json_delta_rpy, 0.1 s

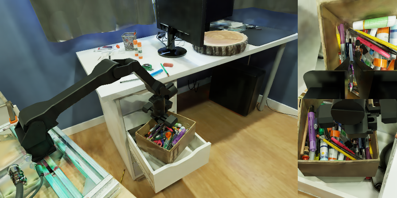R 503 -29 -204, 14 13 -98, -1 -99 -13, 3. Camera -37 -494 432, 59 58 -56, 66 -75 -8

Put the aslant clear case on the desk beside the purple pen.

{"arm": {"position": {"x": -4.1, "y": -0.4, "z": 8.3}, "grip": 0.00}}
